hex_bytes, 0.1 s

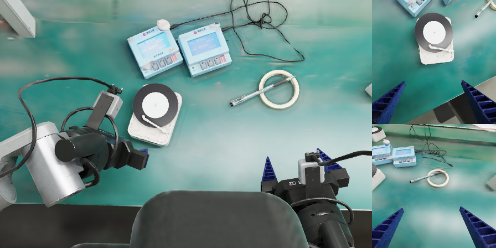R 222 1011 112, -12 58 81, 99 -2 16, 103. L -131 1023 144, 31 91 28, 91 -19 -37, 103. Camera 1152, 0 98 18, 100 0 0

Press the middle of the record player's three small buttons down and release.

done
